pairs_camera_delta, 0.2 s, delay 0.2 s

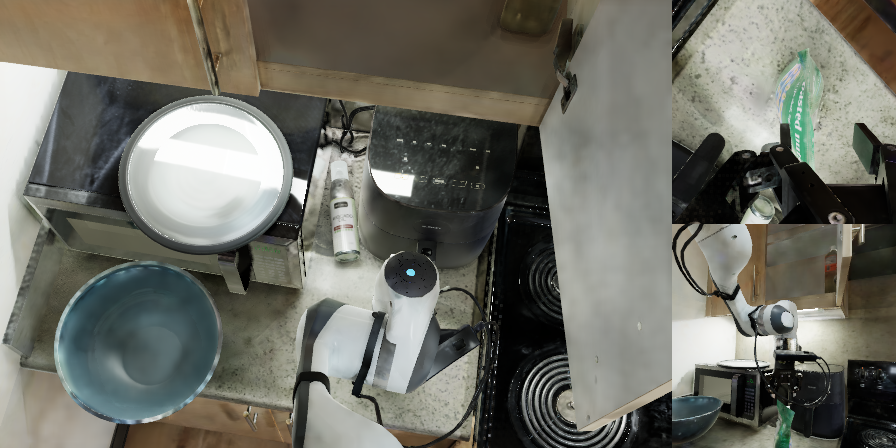R 96 202 1352, 0 41 91, -83 51 -23, 52. Camera 1532, 0 -39 -92

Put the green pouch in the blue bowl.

position x=+0 y=+2 z=+27 rotation rx=+1.1 ry=+0.1 rz=-0.1 grip=+1
